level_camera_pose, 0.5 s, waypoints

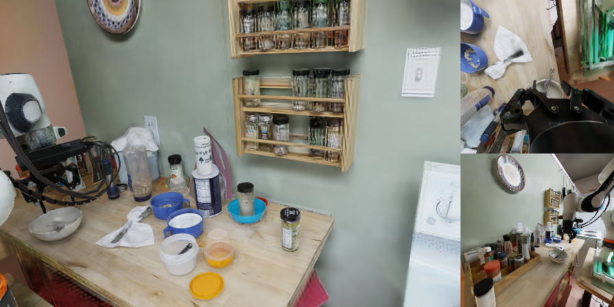R -492 394 738, 3 100 1, -75 3 -66, 64. Camera 528, -2 35 94, 100 7 0
R377599434503600501425503434064

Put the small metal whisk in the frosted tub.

R373599435500600500425500434064
